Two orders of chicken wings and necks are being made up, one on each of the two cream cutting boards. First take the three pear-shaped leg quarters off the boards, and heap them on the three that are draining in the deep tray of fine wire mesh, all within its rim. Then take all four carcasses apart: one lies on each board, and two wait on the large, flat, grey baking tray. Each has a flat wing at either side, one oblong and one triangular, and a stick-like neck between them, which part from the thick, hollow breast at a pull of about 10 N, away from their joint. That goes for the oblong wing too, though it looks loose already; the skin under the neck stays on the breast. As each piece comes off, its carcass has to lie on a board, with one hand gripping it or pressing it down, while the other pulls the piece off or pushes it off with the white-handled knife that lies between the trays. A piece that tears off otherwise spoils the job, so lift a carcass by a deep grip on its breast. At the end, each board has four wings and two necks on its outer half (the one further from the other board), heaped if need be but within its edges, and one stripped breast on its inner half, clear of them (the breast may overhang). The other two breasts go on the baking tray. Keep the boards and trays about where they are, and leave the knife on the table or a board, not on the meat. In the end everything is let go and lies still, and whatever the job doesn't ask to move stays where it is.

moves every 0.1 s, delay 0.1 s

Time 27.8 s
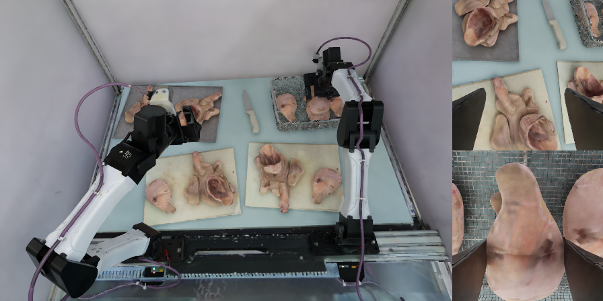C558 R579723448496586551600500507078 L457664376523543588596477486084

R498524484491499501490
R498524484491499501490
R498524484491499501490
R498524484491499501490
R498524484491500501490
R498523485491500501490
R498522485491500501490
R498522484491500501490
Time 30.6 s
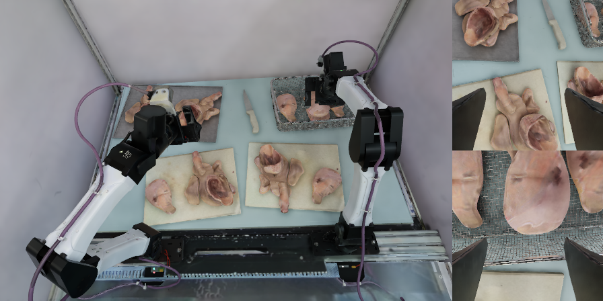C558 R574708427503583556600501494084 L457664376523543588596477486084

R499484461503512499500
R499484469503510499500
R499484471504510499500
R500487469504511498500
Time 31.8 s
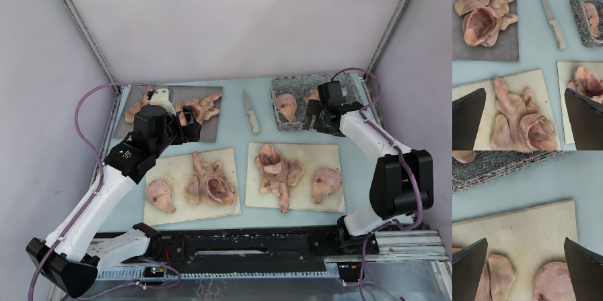C558 R569703394516580558596503471084 L457664376523543588596477486084

R503512453498514497500
R503509463498511497500
R504508464498512497500
R505511462498513497500
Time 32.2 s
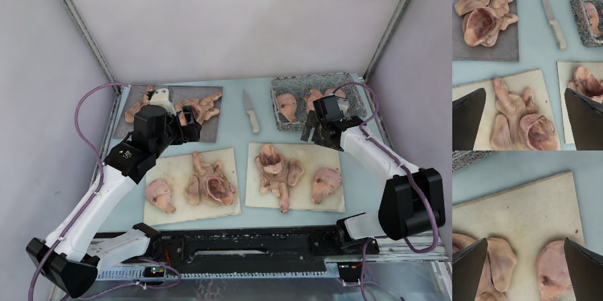C558 R567705383519579558593504463084 L457664376523543588596477486084

R505518452497514496500
R506515459496512496500
R508513460497513496500
R508514460497514496500
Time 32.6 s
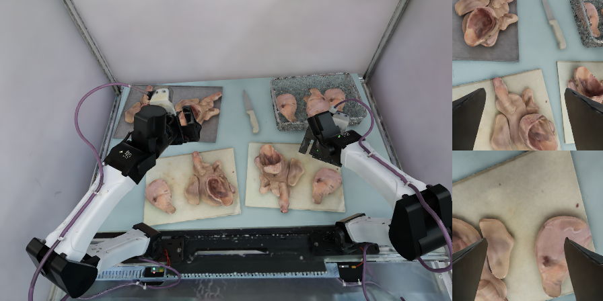C558 R565708372523579557590506456084 L457664376523543588596477486084

R507518454497514495500
R509515459496512495500
R511512465497512494500
R513510469497512493500
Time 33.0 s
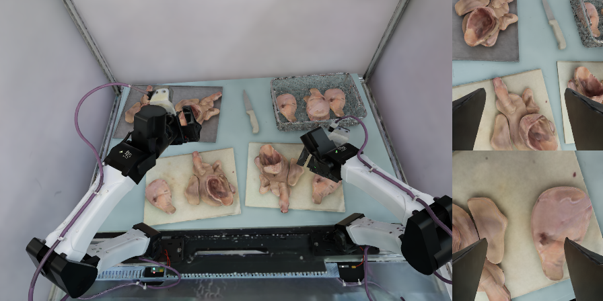C558 R563712362526579555586507449084 L457664376523543588596477486084

R512510470496511493500
R513509472496510493500
R516507476496509493500
R516507479497508492500
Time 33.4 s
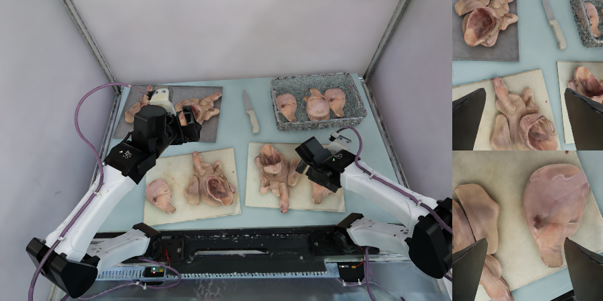C558 R562715355528580553582508444084 L457664376523543588596477486084

R516505481497507492500
R515505482497506491500
R515504483497505491500
R515504483497505491500
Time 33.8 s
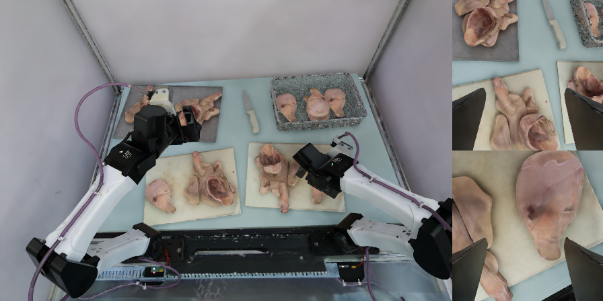C558 R562716351530580552580509440084 L457664376523543588596477486084

R516503486497505491500
R517502489497504491500
R518501491497503490500
R518501492497502490500
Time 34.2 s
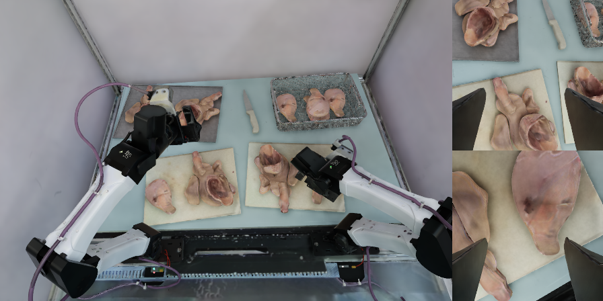C558 R561717349531580551578509438084 L457664376523543588596477486084

R517501492496502490500
R517501493496501490500
R515501493497501491500
R511501495497501493500
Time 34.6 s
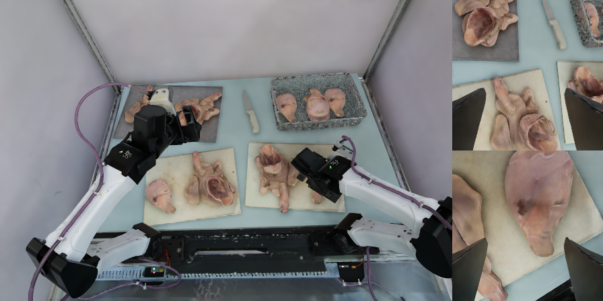C558 R563717348534580550578506437084 L457664376523543588596477486084

R507500497498500496500
R503500498
hold
hold
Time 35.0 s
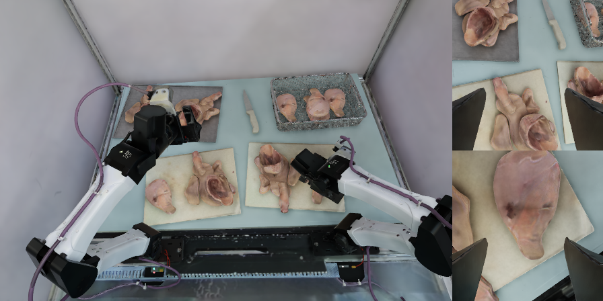C558 R566717347539579548578501437084 L457664376523543588596477486084

hold
R499499501
R499499501
R498499501
R498500501
hold
